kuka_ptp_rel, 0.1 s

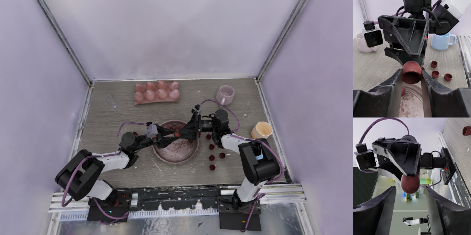R joints 20 101 46 51 -73 85, 271 -22 218, -6 100 -1, 1 -1 -100, 47. L joints -33 85 24 74 38 -8, 260 11 223, 31 -93 18, -95 -32 0, 29. Camera -105 -13 1002, 50 2 -86, 5 -100 0

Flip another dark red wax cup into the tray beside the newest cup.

R: PTP_REL {A1 0.15, A2 -0.05, A3 -0.04, A4 0.02, A5 0.14, A6 0.02}
R: GRIP(48.3)
L: GRIP(23.1)
